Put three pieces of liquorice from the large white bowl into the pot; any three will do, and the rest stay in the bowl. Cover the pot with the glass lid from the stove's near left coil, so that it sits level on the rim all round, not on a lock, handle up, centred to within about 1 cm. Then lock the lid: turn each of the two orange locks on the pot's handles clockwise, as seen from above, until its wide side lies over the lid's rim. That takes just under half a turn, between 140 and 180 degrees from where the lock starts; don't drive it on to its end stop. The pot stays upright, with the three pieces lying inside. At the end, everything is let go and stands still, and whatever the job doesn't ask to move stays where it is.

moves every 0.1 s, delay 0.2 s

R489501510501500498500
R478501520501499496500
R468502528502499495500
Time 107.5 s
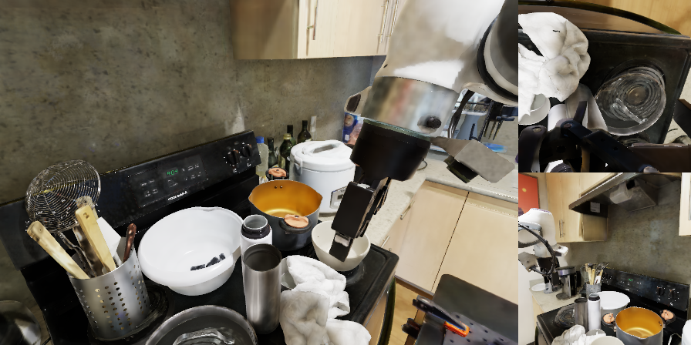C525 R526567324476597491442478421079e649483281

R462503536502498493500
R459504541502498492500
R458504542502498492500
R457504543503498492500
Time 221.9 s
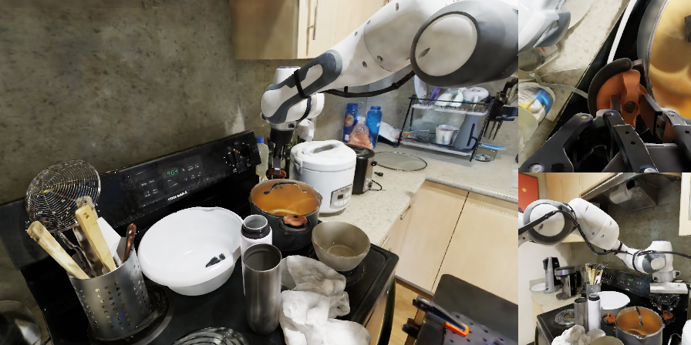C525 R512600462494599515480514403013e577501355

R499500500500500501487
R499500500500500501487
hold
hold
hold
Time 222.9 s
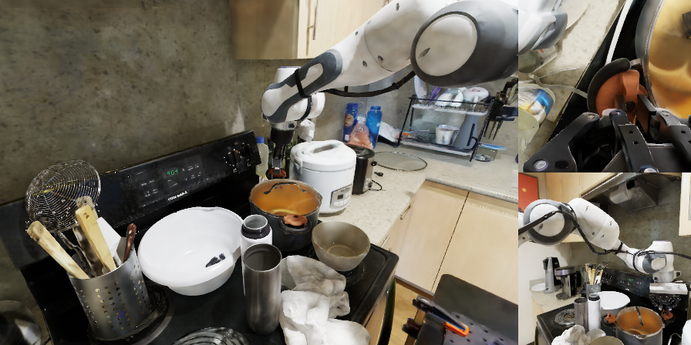C525 R512600462492599514461510409013e576501355

R500500499497567509490
R501500499497569509490
R502500498497570509490
R503500498497570509490
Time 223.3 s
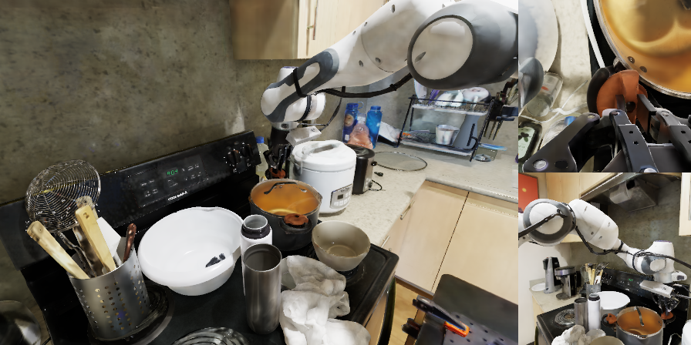C525 R511600462491599514417500444013e574501353

R503500497497570509490
R503500497497570509490
R503500497496570509490
R502500497496570510490
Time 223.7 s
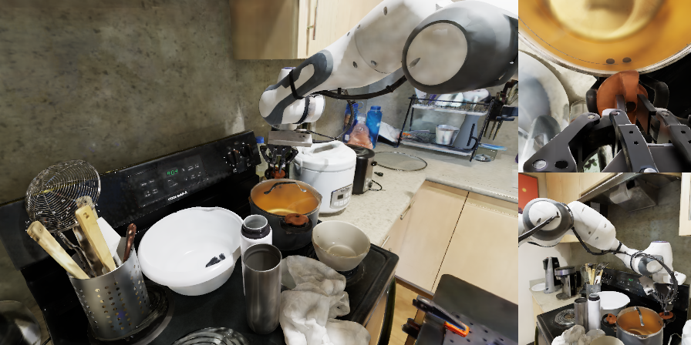C525 R511600462491598515401489509013e571501350

R502500497496570510490
R502500497496570509490
R502500497496570509490
R502500497495570509490
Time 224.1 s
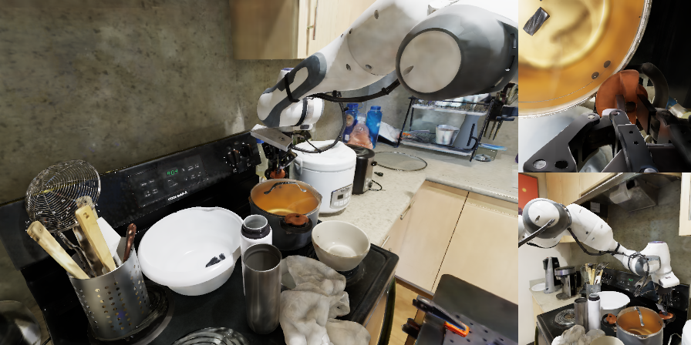C525 R511600462491598516438482576013e567501347

R501500497497550506490
R501500498498530503490
R501500498499515500490
R501500498499508499490
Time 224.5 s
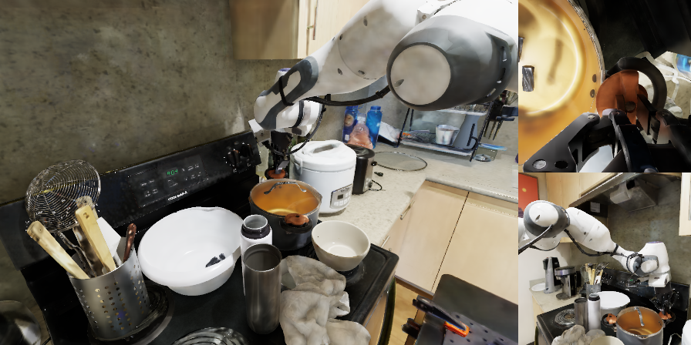C525 R511600462491598517479481596013e564502345

R501500498499506499490
R501500498499505499490
R501500498500503498490
R501500498
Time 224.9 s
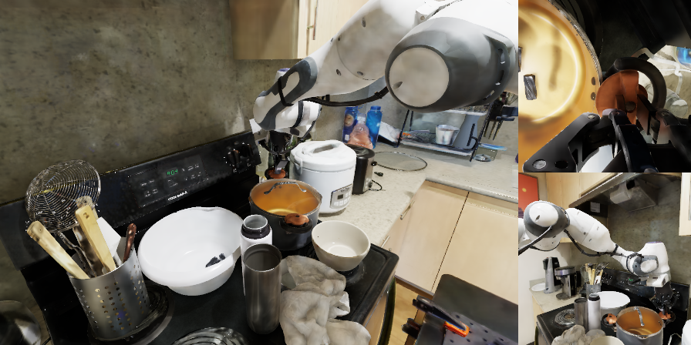C525 R512600462491598517484482597013e563502344

hold
hold
hold
hold
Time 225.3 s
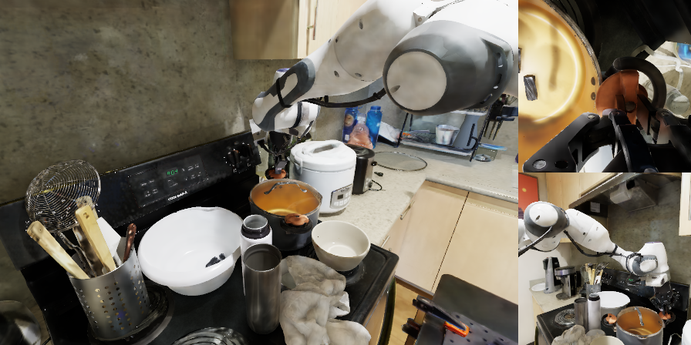C525 R512600462493598518486481597013e562502344

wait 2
R500500499499500500517
R500500499499500500517
R500500499500500500517
R499499502501500501508
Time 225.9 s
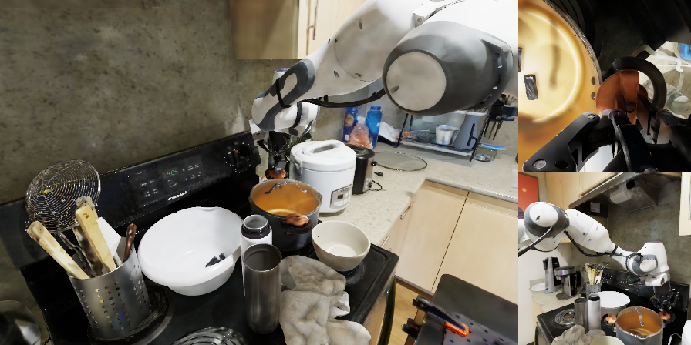C525 R512601461494598516485483597025e562503343

R499498503
R499498503
R499498503
R499498503
R500499502
hold
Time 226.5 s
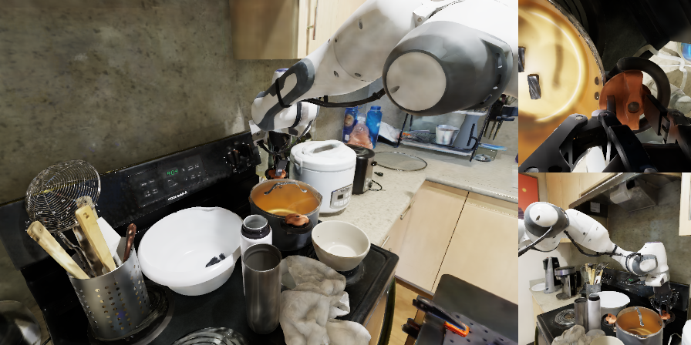C525 R512600461494598517485483597029e562503343

hold
R501482500
R501463499
R502447492497500499500
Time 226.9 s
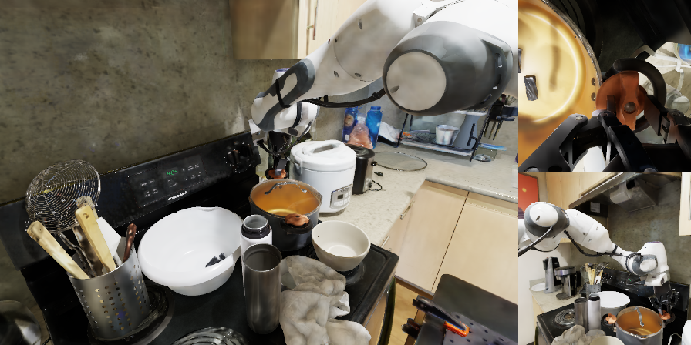C525 R512600462493598518486482597029e563502343

R504438483493500497500
R507441469490500496500
R508448459488500495500
R509458449488500494500
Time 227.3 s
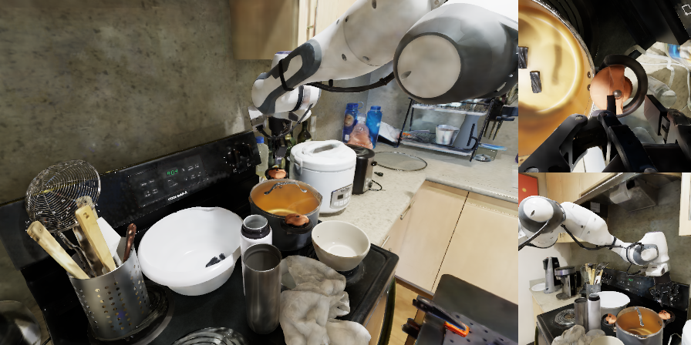C525 R512583458494599513485486598029e566497341

R509465444487500494500
R507478457491500495500
R506489471494500497500
R506498483497500498500
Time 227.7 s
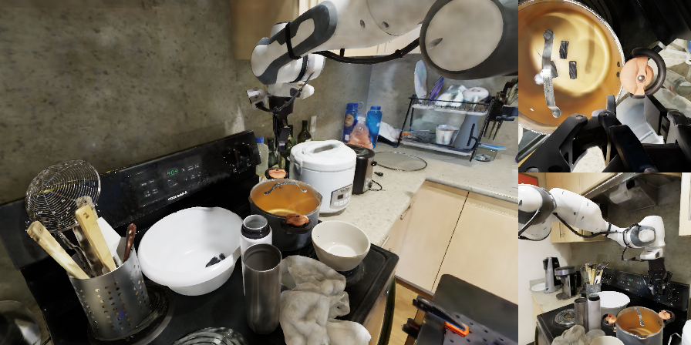C525 R513572447498600503484496599029e570492338

R507504488497501498500
R507504490498501498500
R505503491498500498500
R503501492
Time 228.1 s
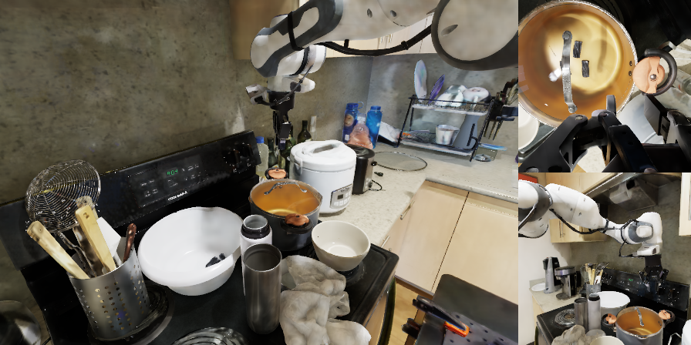C525 R513572445498600502485498599029e571491336

R502499494
R501498496
R501498499
hold
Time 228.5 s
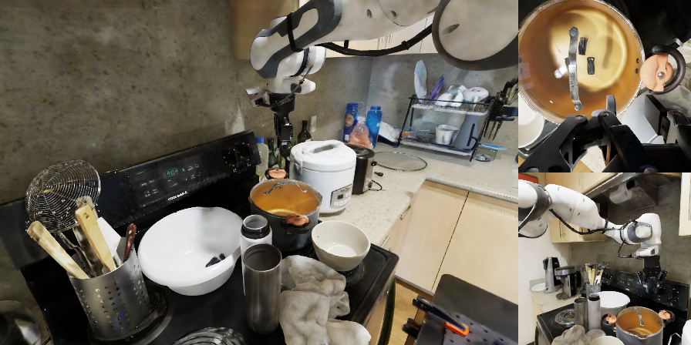C525 R514572443500600501485499599029e570490335

hold
hold
hold
hold
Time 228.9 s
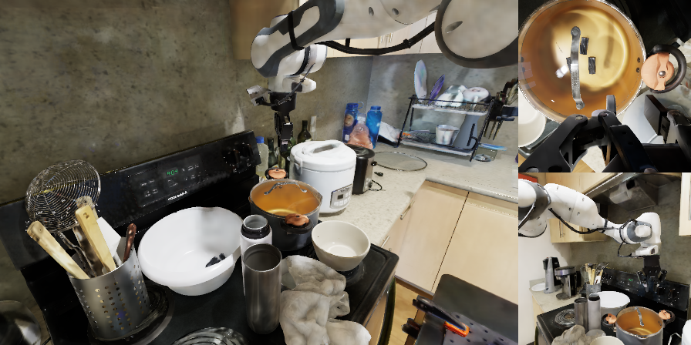C525 R514572443500600501485499599029e571490335

hold
hold
hold
hold
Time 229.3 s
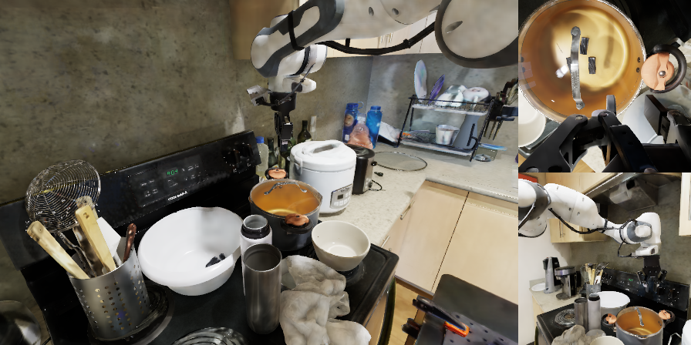C525 R514572443500600501485499599029e571490335

hold
hold
hold
hold
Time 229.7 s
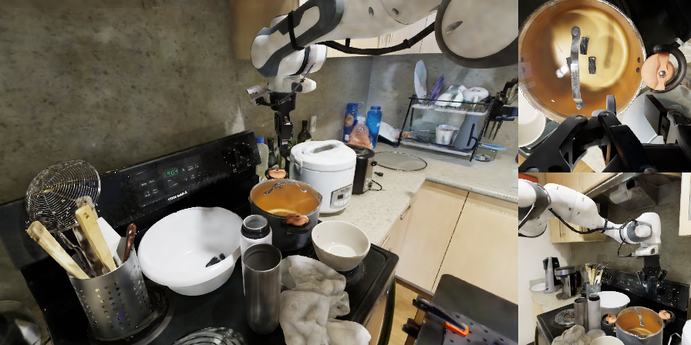C525 R514572443500600501485499599029e571490335

hold
hold
hold
hold
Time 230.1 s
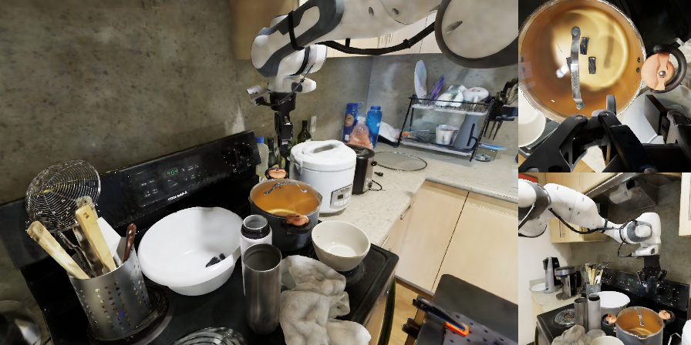C525 R514572443500600501485499599029e571490335

done
